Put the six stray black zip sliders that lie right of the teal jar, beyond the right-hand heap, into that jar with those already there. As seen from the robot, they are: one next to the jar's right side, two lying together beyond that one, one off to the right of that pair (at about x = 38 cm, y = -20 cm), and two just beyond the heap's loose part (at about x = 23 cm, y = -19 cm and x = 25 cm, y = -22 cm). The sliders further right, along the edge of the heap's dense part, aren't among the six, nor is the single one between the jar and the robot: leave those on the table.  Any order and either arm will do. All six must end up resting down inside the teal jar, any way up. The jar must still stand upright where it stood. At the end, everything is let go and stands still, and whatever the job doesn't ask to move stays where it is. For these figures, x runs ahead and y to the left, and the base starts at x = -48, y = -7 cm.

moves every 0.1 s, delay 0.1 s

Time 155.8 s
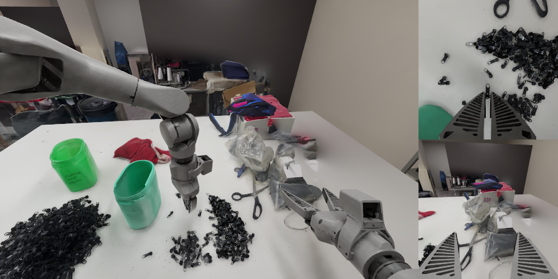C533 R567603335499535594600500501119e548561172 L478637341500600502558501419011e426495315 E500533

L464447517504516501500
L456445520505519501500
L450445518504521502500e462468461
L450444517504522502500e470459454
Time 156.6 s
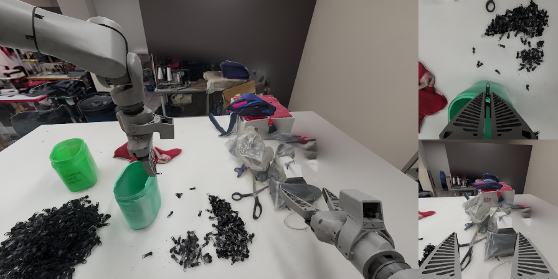C534 R566607334499535594600500501119e546564172 L444605353500600510510510401011e402480291 E500533

L466497518504511500500
L478526513503506499500
L489554505501503499500
L497569501
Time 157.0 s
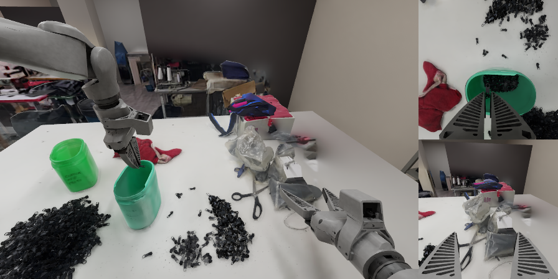C533 R567603335499535594600500501119e548561172 L432603360501599515496515401011e396478284 E500533

L500574496
L501572494
L502560494e501535522
L501550493e500532517
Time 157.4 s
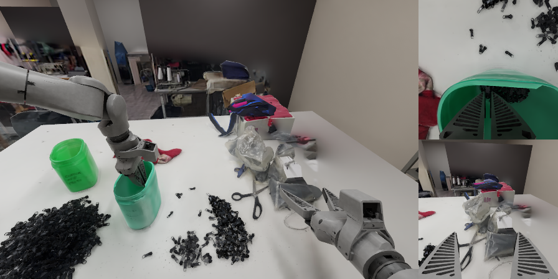C533 R567603335499535594600500501119e548561172 L433628361502599516495516401011e396489293 E500533

L497536495
L497524497
L499511500
L499504500
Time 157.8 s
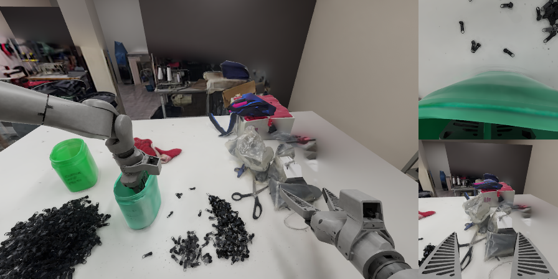C533 R567603335499535594600500501119e548561172 L433640360502599514496514401011e397497297 E500533

hold
hold
hold
hold
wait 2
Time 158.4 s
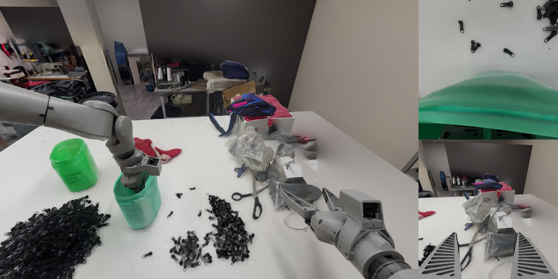C533 R567603335499535594600500501119e548561172 L433640360502599515495515401011e397497298 E500533

hold
hold
L500501499500500500521
L500501499500500500521
L500500499500500500514
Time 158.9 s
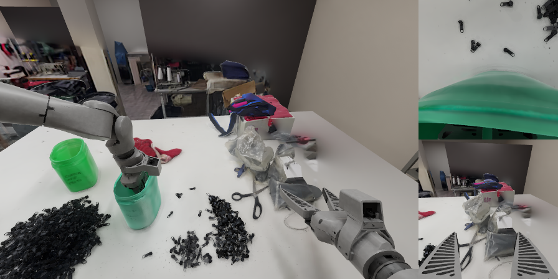C533 R567603335499535594600500501119e548561172 L432641360502599514495515401022e397498298 E500533

hold
hold
hold
hold
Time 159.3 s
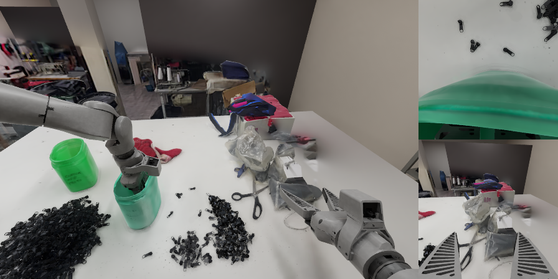C533 R567603335499535594600500501119e548561172 L432641360502599514495514401030e397497297 E500533

L500493500
L500487501
L500469501
L500455501
L501440504
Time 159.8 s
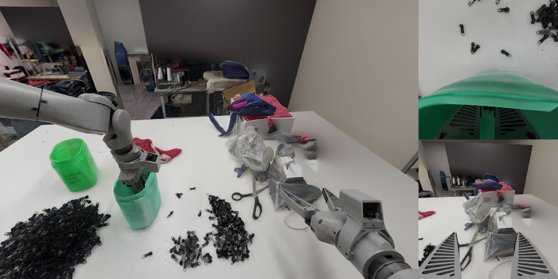C533 R567603335499535594600500501119e548561172 L433633359502599513495513401030e396494295 E500533

L502432504
L506430504501498500500e495477477
L510432502501496500500e498479482
L518452496500490500500
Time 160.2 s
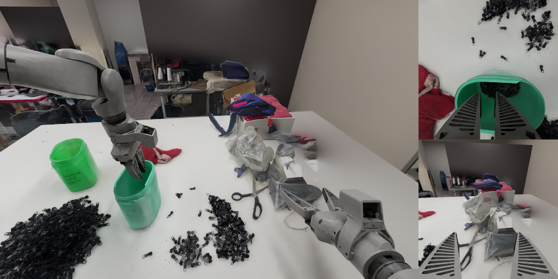C533 R567603335499535594600500501119e548561172 L435608359502599514496514401030e395484287 E500533

L526467493499485499500
L535494489498479499500
L541515485496475499500
L538535478493471500500
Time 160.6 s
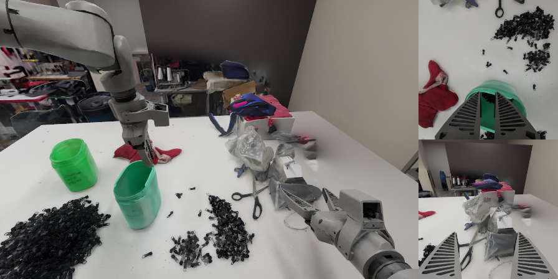C533 R567603335499535594600500501119e548561172 L449596358502599515520515403030e400480290 E500533

L535544478492469500500
L541542485495464499500e553496536
L548545485495458499500e562492535
L554552487496452499500e567497535
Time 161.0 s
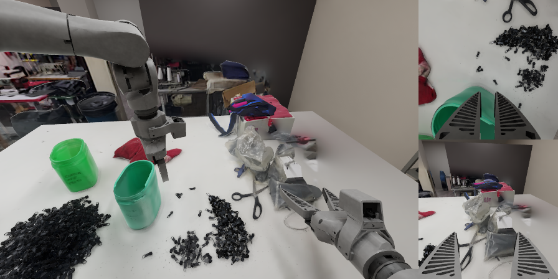C533 R567603335499535594600500501119e548561172 L459608351501600508545507411030e409483302 E500533

L555556491496445500500e567505535
L552565493496443502500e563519536
L548574494496444504500e558533536
L536577492496458505500e549542533
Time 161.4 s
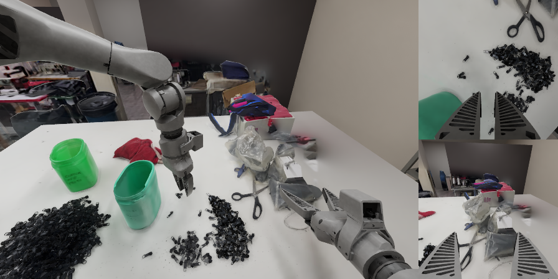C533 R567603335499535594600500501119e548561172 L478623347505600504577499437030e424486310 E500533

L525572490497476505500e538546526
L515546491498494502500
L508525495
L504511500
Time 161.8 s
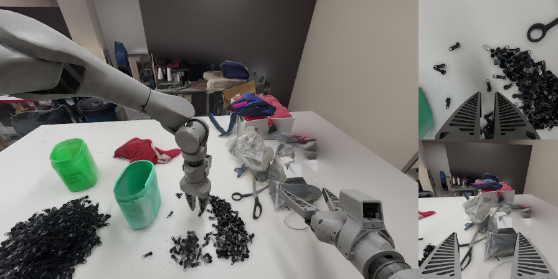C533 R567603335499535594600500501119e548561172 L486645345499600501592501461030e436498319 E500533

L503504500
L502501501
L502500501
L502500501
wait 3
L501505500
L501510501
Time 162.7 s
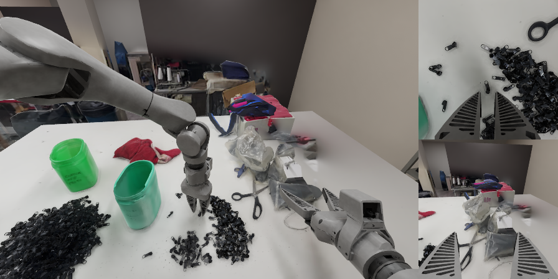C533 R567603335499535594600500501119e548561172 L487647345499600501592501461030e437501320 E500533

L500514501
L499515500
L498511499
L498507499
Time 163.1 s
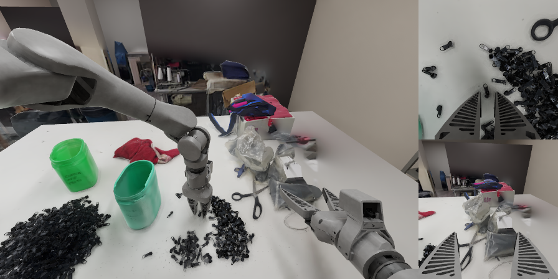C533 R567603335499535594600500501119e548561172 L488652345500600501592501461030e438503321 E500533

L499504500500499500479
L499502500500499500479
L498501499500500500490
L498501499
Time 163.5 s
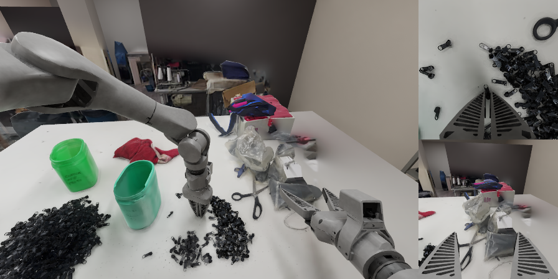C533 R567603335499535594600500501119e548561172 L488653345500600501592501462009e438504321 E500533

L498500499
hold
L499494499
L499488499
L500478499
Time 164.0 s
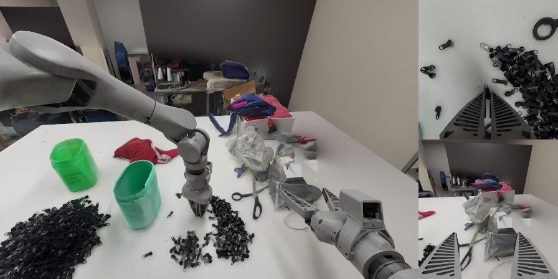C533 R567603335499535594600500501119e548561172 L487652345500600501592501462009e438503320 E500533

L500471499
L500473500
L500479500
L501488499
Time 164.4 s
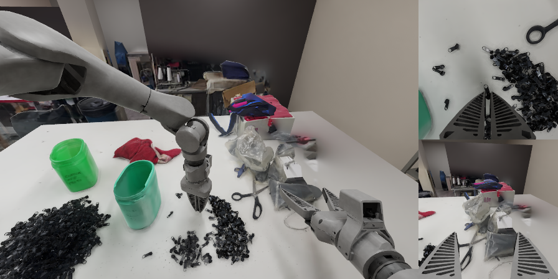C533 R567603335499535594600500501119e548561172 L487644345500600501592501462009e436498319 E500533

L501494499
L501497498
L501498498
L501498498
L500499498
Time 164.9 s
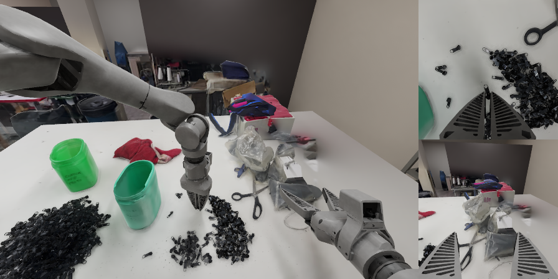C533 R567603335499535594600500501119e548561172 L487642346500600501592501462009e436497318 E500533

hold
hold
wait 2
L499493500500502500500
L498486500500504500500
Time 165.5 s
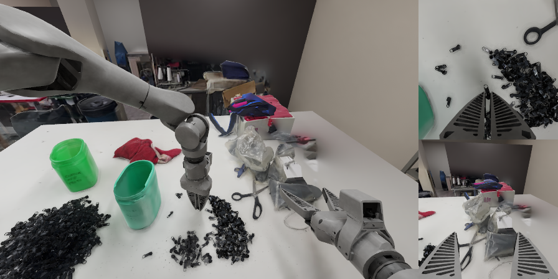C533 R567603335499535594600500501119e548561172 L487641345500600501592501461009e435496318 E500533

L488470502500510499500
L479459503499516499500
L465451506499524499500
L456449507498530499500
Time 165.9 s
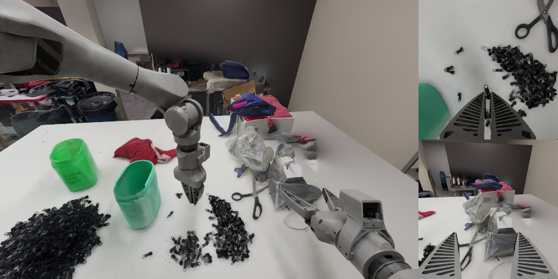C533 R567603335499535594600500501119e548561172 L482629344501600499583499445009e430489314 E500533

L450452506497531499500
L449457503497530499500
L445462498495531499500
L442454499495537499500e472463461
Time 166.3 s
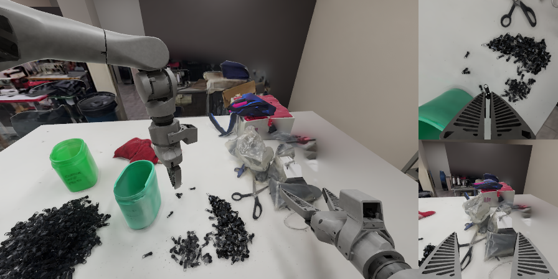C533 R567603335499535594600500501119e548561172 L467613347503600497556496417009e417485308 E500533

L431445503496542499500e472455451
L420436502496549499500e469454444
L413444496495548501500e468463446
L406456488494546503500e469474452
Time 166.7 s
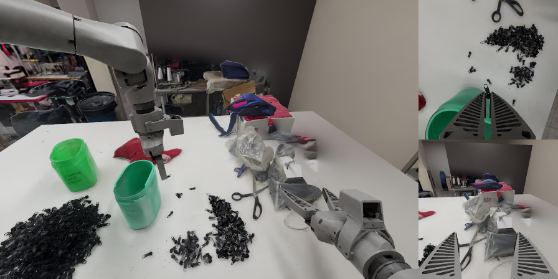C533 R567603335499535594600500501119e548561172 L455605352507600496532494405009e411479300 E500533

L418488483494536505500e475491470
L443519487496523504500e484506490
L482548497499508500500
L499565501
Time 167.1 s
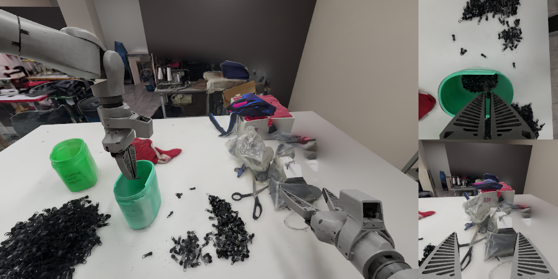C533 R567603335499535594600500501119e548561172 L432605349500600490496490401009e404477292 E500533

L501569496
L502566495
L501554496
L501545495
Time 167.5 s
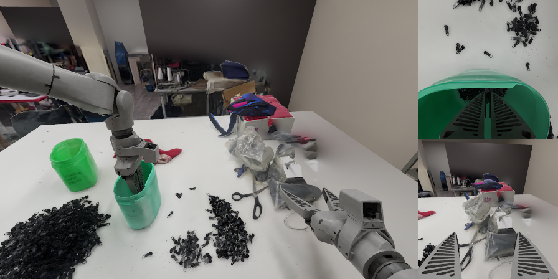C533 R567603335499535594600500501119e548561172 L432630350501600491495491401009e405488301 E500533

L501530497
L500520496
L500510498e498510502
L501504499e497507501
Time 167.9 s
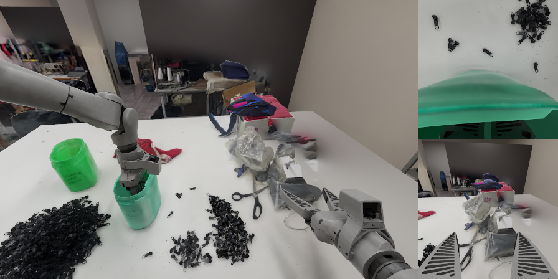C533 R567603335499535594600500501119e548561172 L432640349501599490495490401009e406494305 E500533

L498503498
L498502498
L498502499
L498501499
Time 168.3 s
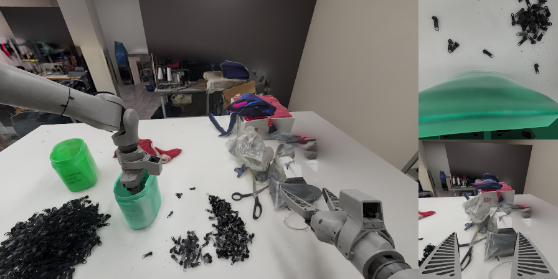C533 R567603335499535594600500501119e548561172 L433640349501599490495490401009e406495305 E500533

L498501499
hold
hold
hold
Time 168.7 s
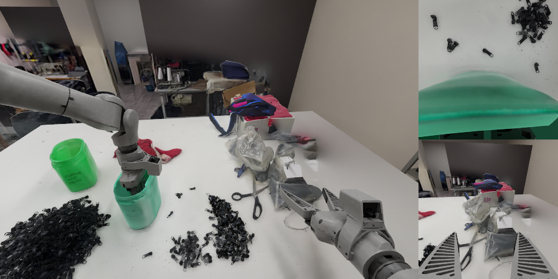C533 R567603335499535594600500501119e548561172 L432641349501599490495490401009e405495305 E500533

L500500500500500500522
L500500500500500500522
L500500500500500500515
hold
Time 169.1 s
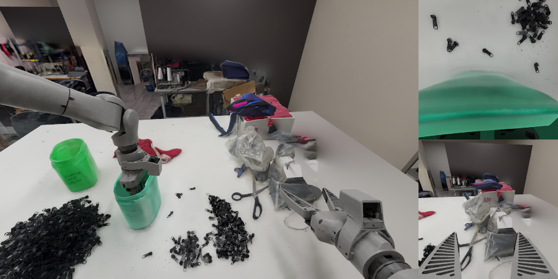C533 R567603335499535594600500501119e548561172 L432641349501599490495490401029e405495305 E500533

hold
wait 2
L500493500
L500486500
L500468501
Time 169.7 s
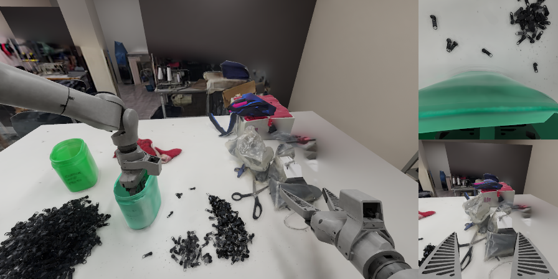C533 R567603335499535594600500501119e548561172 L432639348501599489495489401030e405494304 E500533

L500453502
L501438505
L502431506
L508431510
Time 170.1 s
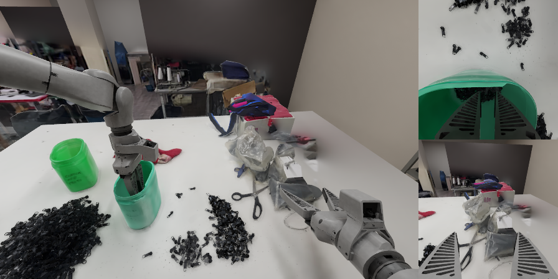C533 R567603335499535594600500501119e548561172 L432621348500599488495488401030e404485298 E500533

L514434512
L525453519502499500500
L534470525503498500500
L543497527503497500500
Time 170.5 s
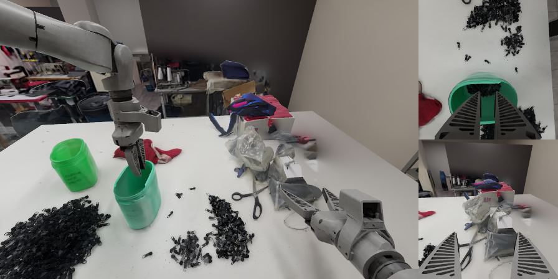C533 R567603335499535594600500501119e548561172 L440599354501600491495491401030e409476295 E500533

L549516530503497500500
L547536528502497501500e543518536
L545547525502497501500e541526535
L542553522503497501500
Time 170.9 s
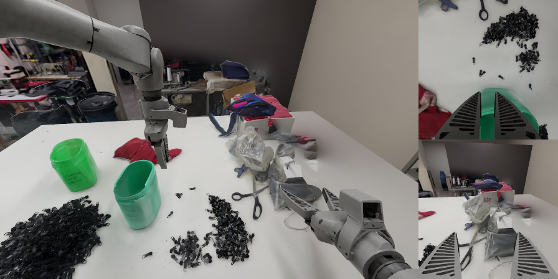C533 R567603335499535594600500501119e548561172 L458605367501600496499496400030e422479306 E500533

L539557519502497500500
L535561516501497500500
L533563515501497500500
L526560509
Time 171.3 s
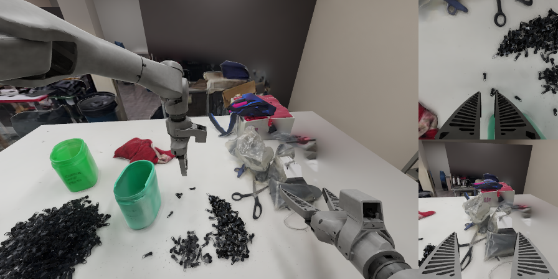C533 R567603335499535594600500501119e548561172 L473627377501600501503501400030e436494317 E500533

L519555504e521546512
L512540502e510534507
L505529497
L503513498
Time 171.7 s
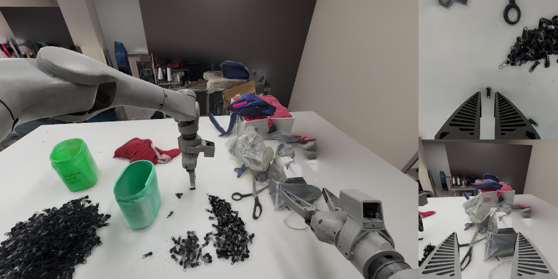C533 R567603335499535594600500501119e548561172 L478645379501600501505501400030e444509322 E500533

L503504500
L502500502
L502499502
L502499502
L502499502
L501499502
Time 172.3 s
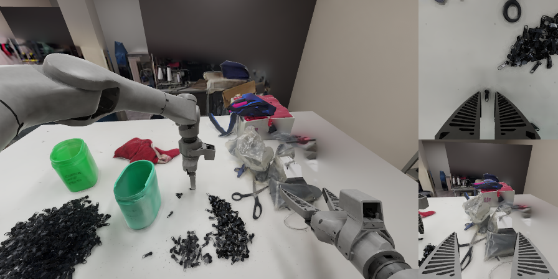C533 R567603335499535594600500501119e548561172 L479647378501600500505500400030e444511322 E500533

hold
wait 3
L501505501
L501510501
L501514499
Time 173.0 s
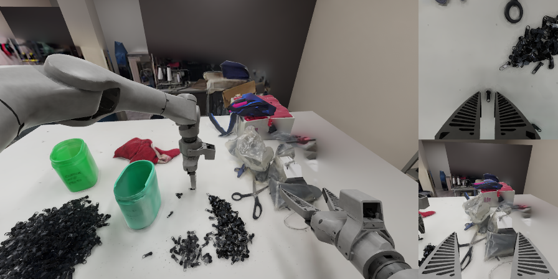C533 R567603335499535594600500501119e548561172 L479648379501600501505501400030e445511322 E500533

L501515498
L500512498
L500509498
L499505498500500500478
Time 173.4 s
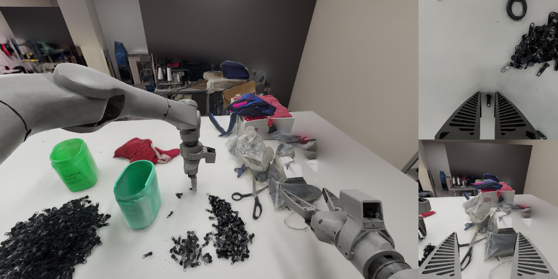C533 R567603335499535594600500501119e548561172 L480652380501600501505501400030e446514323 E500533

L499503498500500500478
L499502497500500500491
L500502497
L500502497
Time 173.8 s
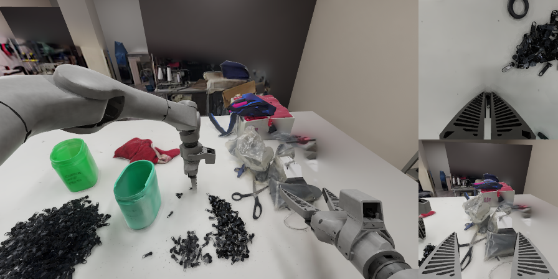C533 R567603335499535594600500501119e548561172 L480653380501600502504502400010e446515323 E500533

L500502497
L499496497
L499489497
L500478498
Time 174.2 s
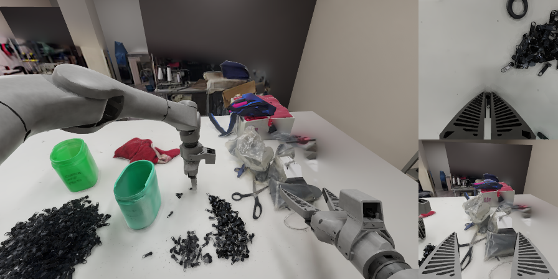C533 R567603335499535594600500501119e548561172 L480652380501600502504502400010e445514323 E500533

L500471499
L500474500
L500479500
L500488499
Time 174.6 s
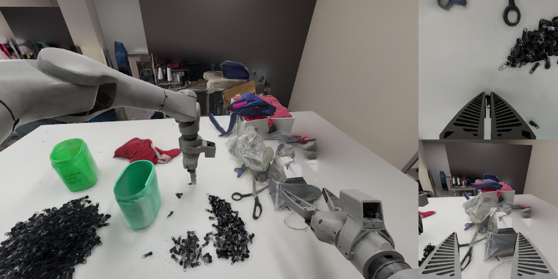C533 R567603335499535594600500501119e548561172 L480643379501600502504502400010e443508322 E500533

L500495499
L500499498
L501499498
L501499498
L500499498
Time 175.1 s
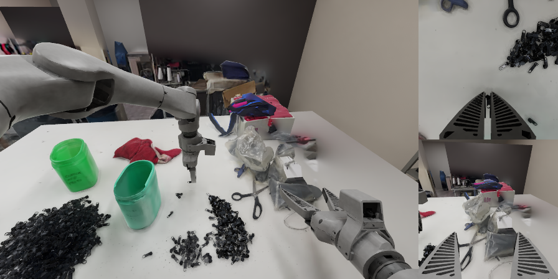C533 R567603335499535594600500501119e548561172 L479641380501600502504502400010e443507322 E500533

hold
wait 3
L500493499
L499486499
L492468498501501500500
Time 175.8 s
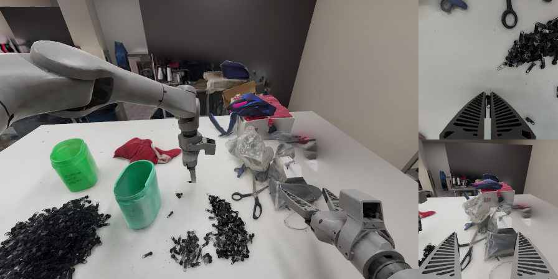C533 R567603335499535594600500501119e548561172 L479640379501600501504501400010e442505321 E500533

L486455495
L474445491502502500500
L466441488502503500500
L460440486503503500500
